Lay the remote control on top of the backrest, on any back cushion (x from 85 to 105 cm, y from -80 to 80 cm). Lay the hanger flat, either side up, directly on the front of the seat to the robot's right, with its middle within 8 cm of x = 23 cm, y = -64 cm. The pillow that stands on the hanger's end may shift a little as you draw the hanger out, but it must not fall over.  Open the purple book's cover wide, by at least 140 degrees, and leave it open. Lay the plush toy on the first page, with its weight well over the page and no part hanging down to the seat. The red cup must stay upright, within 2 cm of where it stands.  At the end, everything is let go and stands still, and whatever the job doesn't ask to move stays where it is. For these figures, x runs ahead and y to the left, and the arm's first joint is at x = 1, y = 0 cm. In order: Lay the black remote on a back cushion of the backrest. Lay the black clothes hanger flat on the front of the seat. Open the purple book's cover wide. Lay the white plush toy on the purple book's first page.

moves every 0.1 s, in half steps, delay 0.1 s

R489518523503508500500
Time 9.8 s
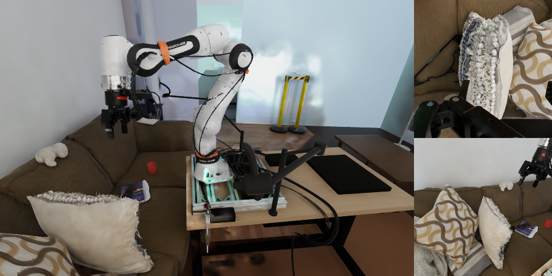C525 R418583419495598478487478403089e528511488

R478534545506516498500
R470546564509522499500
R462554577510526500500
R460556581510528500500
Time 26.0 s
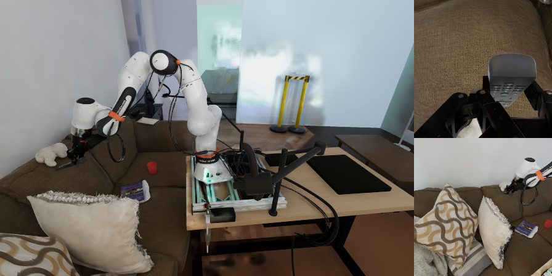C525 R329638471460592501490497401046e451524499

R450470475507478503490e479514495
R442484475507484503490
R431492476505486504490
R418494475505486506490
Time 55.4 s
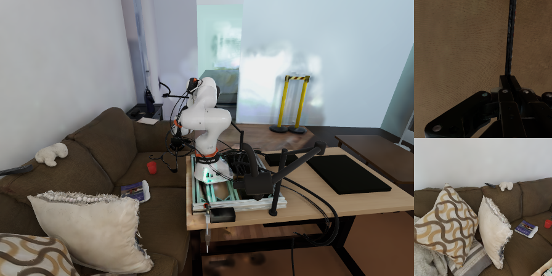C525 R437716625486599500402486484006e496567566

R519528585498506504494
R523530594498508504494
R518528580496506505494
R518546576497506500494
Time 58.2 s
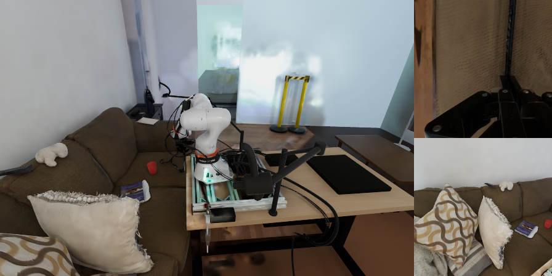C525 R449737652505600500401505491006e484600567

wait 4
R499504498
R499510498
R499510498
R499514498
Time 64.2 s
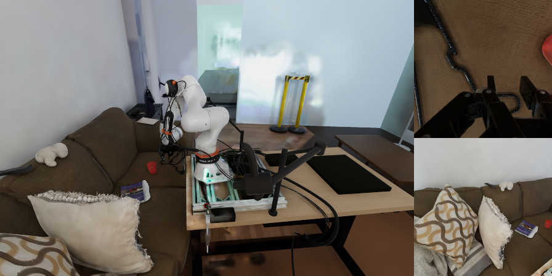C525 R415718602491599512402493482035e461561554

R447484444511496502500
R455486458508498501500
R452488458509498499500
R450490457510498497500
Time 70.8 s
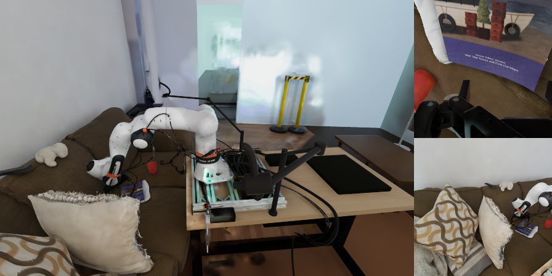C525 R350735545525581553417546468088e419602487

R497526502
R494528505
R491530504
R488530504
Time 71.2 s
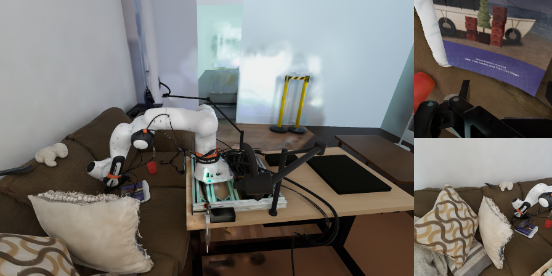C525 R351737544525581553418547468088e419603487

R488532504
R488532504
R491528504e510538525
R491528504e510538525
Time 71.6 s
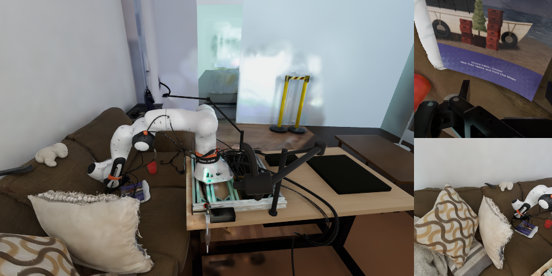C525 R351740544525581553418546467088e420606488

R490528507
R488526511505500504500
R489528513507500503500
R494526512507500503500
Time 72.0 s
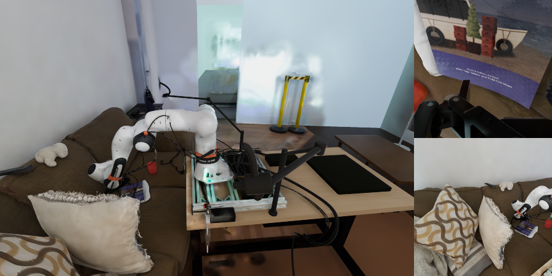C525 R351743544525582552417546467088e421608490

R497522512507500503500
R501516514507498503500
R504510516507498503500
R504506516505498504500e499498516
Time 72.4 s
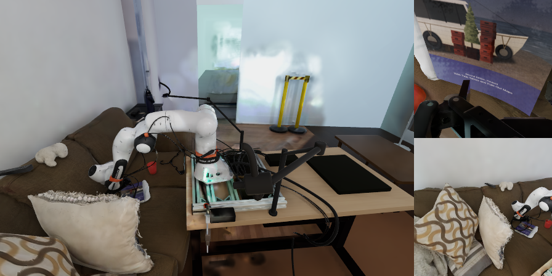C525 R352745544525581552417546468088e421610491

R508504519505498504500e499492516
R505504514
R500500510
R500500507
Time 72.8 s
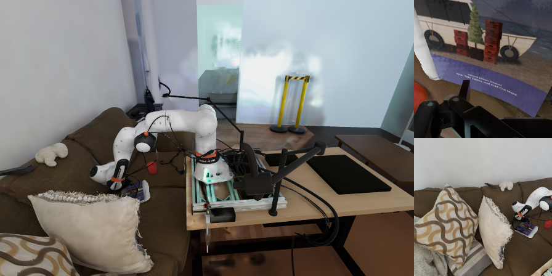C525 R353745545525581553417547468088e421610492

R499502506
R499502506
R499502506
R499500506
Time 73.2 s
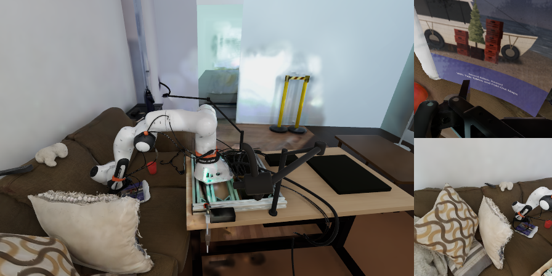C525 R353745546524581554417546468088e421609492

hold
hold
hold
hold
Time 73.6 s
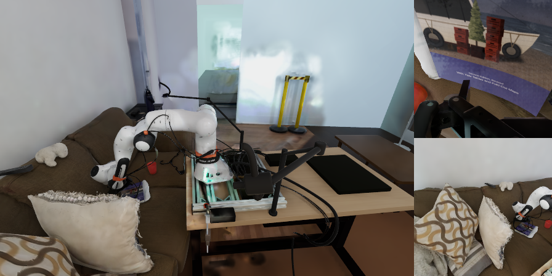C525 R353745546523581554417545468088e421609492

hold
R503498500
R504496499
R506492501
R507488503
R506484501
R506482501
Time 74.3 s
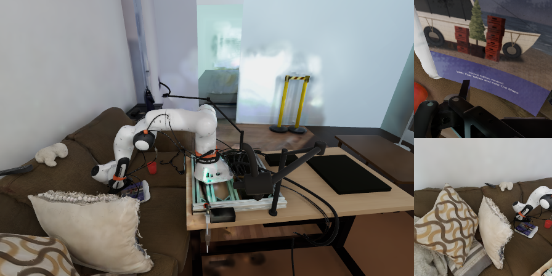C525 R354744547523581554417545468088e420607492

R506480501
R507480500
R507478500
R507476500
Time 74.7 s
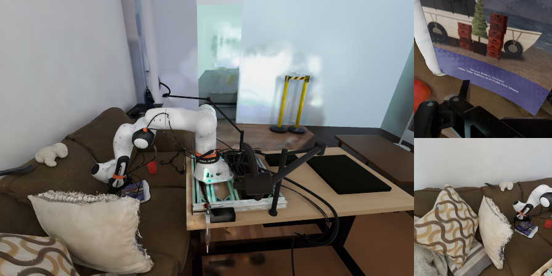C525 R354742547523581553417545468088e420604492

R507474500
R509472499e494466499
R510468500e494462499
R513468501
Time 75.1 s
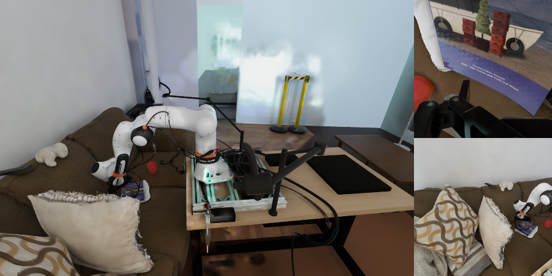C525 R354739547523581554417545468088e419600492

R514464502
R515462504
R516458506
R519454506
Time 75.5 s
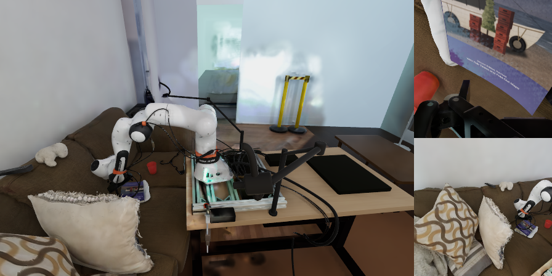C525 R355735548523581554417545468088e418595492

R523452508
R526448509
R530446511
R533444511
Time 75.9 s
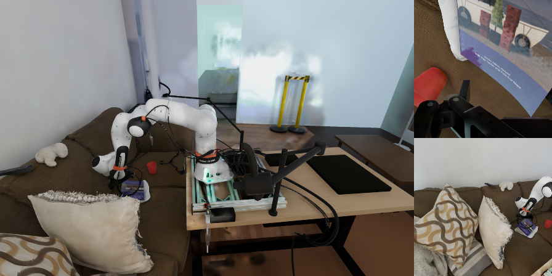C525 R358728548523582553417545467088e418586492

R525456511
R517468510
R507480507
R503486508
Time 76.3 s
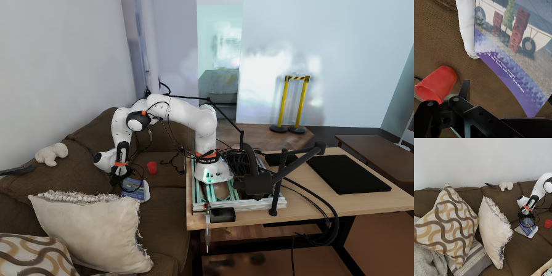C525 R361724549524582553417545468088e418581491

R497492507
R496496505
R495498504
R495500504
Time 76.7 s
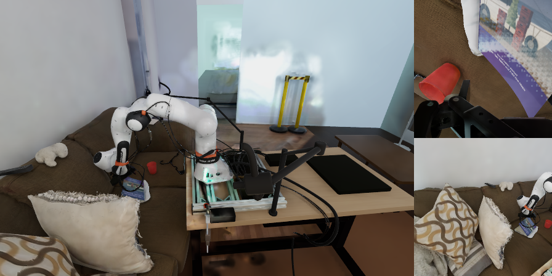C525 R361723549524581554417546468088e418580490

R496502501
R496502501
R497502500
R497502500
R497502500
R497502500
R497502500
R497502500
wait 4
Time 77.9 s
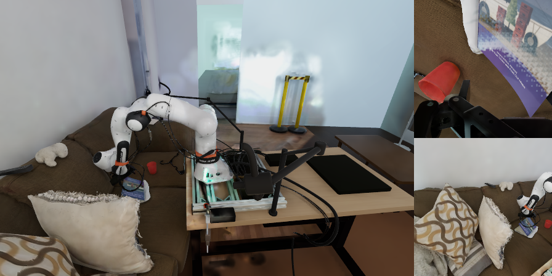C525 R361723550523581554417545468088e418580491

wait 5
R514494505492504506500
R525486511485506513500
R541478515478506521500
R555466515473506524500
R567456511471506525500
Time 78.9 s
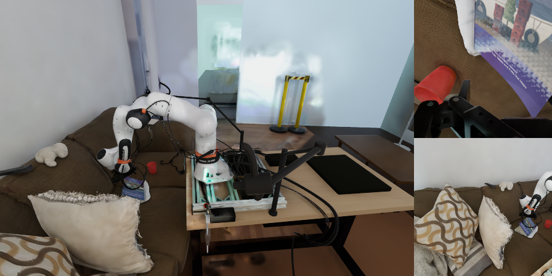C525 R363723554515588546411533467088e420575496

R572452505469506525500
R571448493470502524482
R569448483470500524482
R565450478472498523469
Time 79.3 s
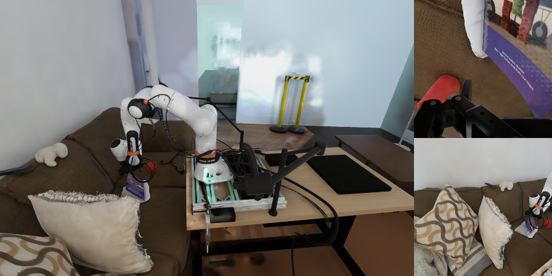C525 R369720557505594535407517468075e423567504

R566452475472496523480
R567458477471496521470
R569462480471494518477
R573468482473494517482
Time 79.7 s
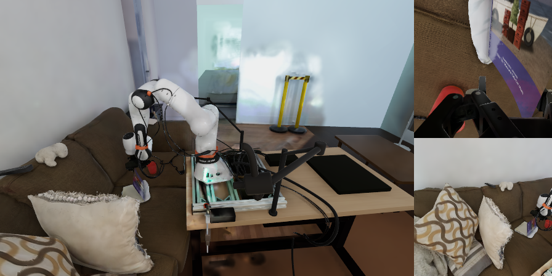C525 R377717557493597522405501468044e428560514

R576474485476492518491
R579480483478492518494
R579488480480492517500
R582506473484492509500
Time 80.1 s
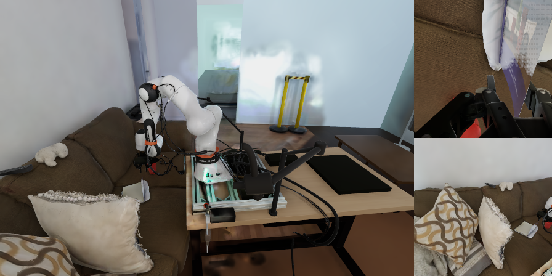C525 R388716558483598510406487468035e436557527

R583520468485492503500
R569524465488492501500
R559532472493492500500
R554538483496492501500
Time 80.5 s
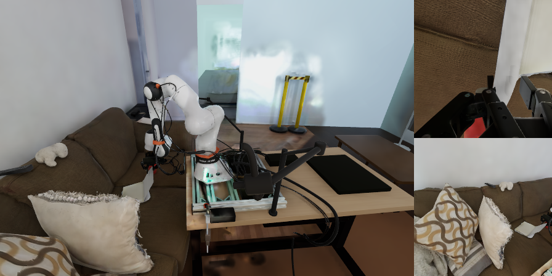C525 R397720557483598506406485468035e439559533

R556544492497494500500
R555550497498494501500
R549552499498494501500
R547556501499494498500e498552521
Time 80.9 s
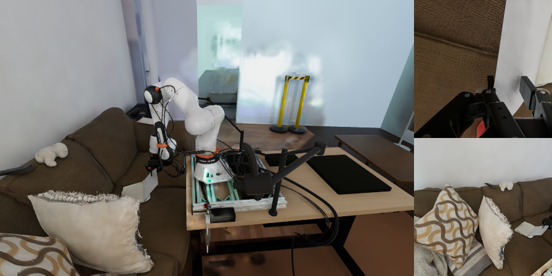C525 R403725557480598505407483468036e438564536

R550560501499492496500
R553564501500494493500
R558562502499494491500
R562562504499494488500
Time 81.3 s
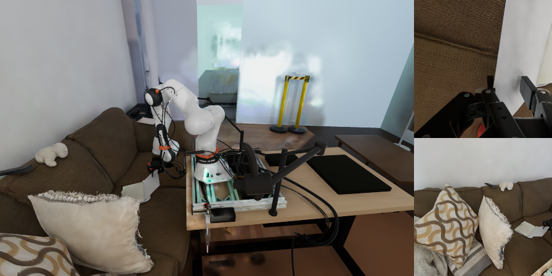C525 R404727558476597505408479468036e439567538

R565550505499494486500
R569540507500494483500
R568510505500494483500
R565480505500494483500
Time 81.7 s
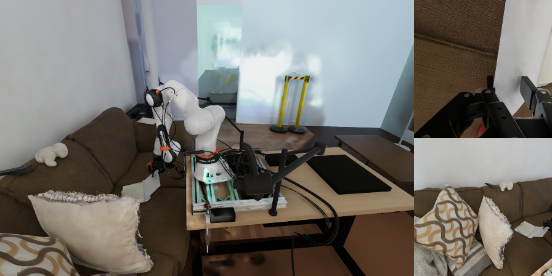C525 R404727558475597505408477467036e440566539

R554434500500496483500
R543394494500496483500
R537402490500494483500
R528422485498494487500
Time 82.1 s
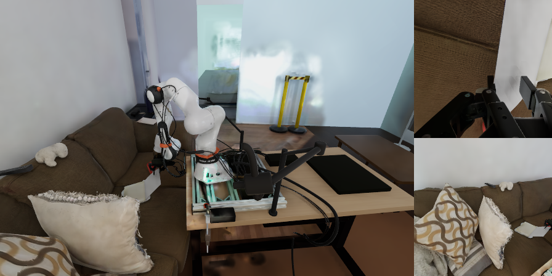C525 R406720560478597506407481468035e442561538

R525450477497494490500
R526474474497494492500
R524486475497494492500
R522488476497494492500
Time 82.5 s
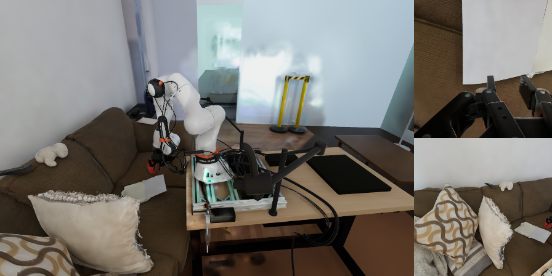C525 R408715559480598505407483467035e444554537

R516486484498496494500
R509486491
R503490498
R500494500
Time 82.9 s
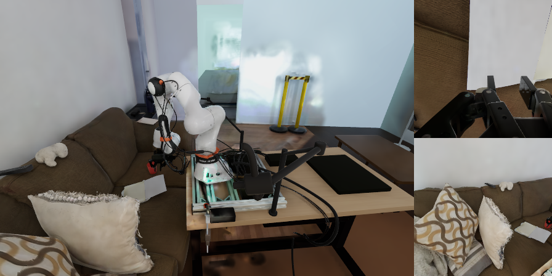C525 R410713557483598504407485465035e445552536

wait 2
R498504501
R498506501
R498506501
R497506500
R497506500
R497504500
R498504501
R498506501
R498506501
R498504501
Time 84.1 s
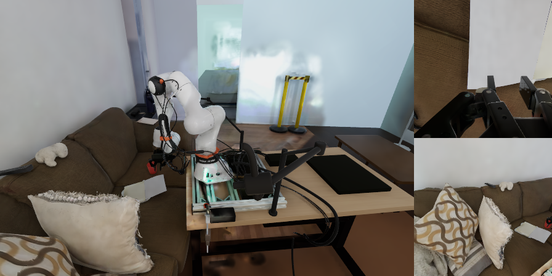C525 R410713557483598504407485466035e445551536

R497504502
R497502502
R497502502
hold
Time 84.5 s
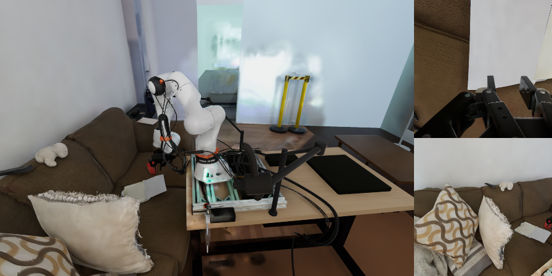C525 R410713557483598504407486466035e445552536

hold
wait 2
R474466481497504507507
R448432461497508512507
R426396445494512516512
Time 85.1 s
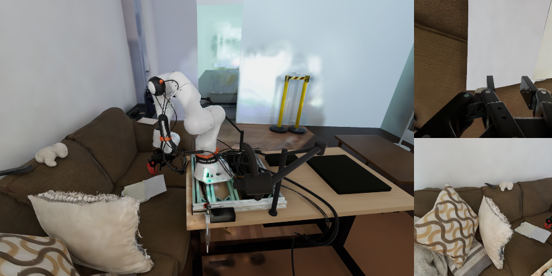C525 R407712556481598503407483467042e446550535

R419368435496514518507
R424356429494516516512
R434352429495518514507
R440356430494520512512
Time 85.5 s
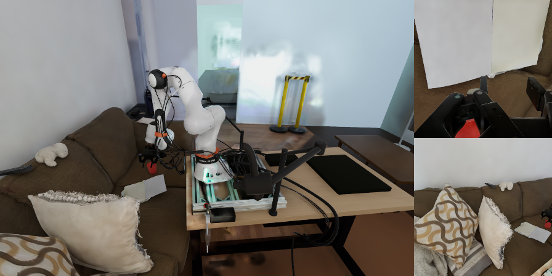C525 R389693545469595501408470475057e450539529

R443360430494520512507
R444362432495520511512
R445366434495520511507
R442370433495518511511
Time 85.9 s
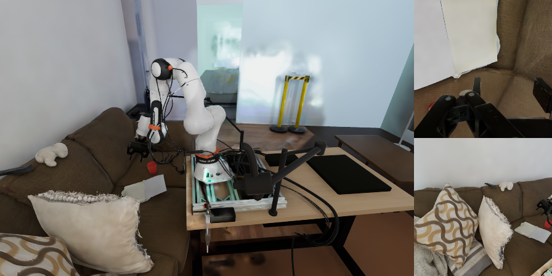C525 R376676536461592501409462483070e455529522

R439374436495518511506
R434380439495520511510
R428386441495520511505
R417392444495520511508
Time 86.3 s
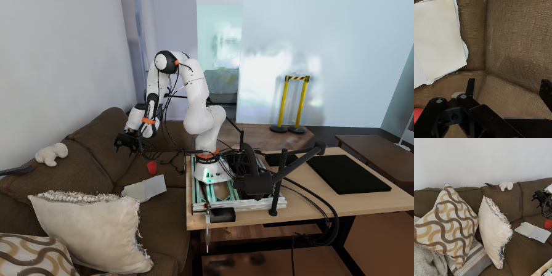C525 R361657524452588501412452492082e460521514

R407398443495520511500
R411414451495518511505
R417430456496516508500
R425442465496514508500
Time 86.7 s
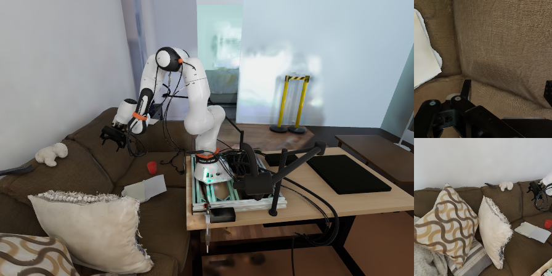C525 R346644516446584502416446500088e461519507

R446460480498512504500
R444464481498512504500
R437466481498512504500
R425464475496514505500
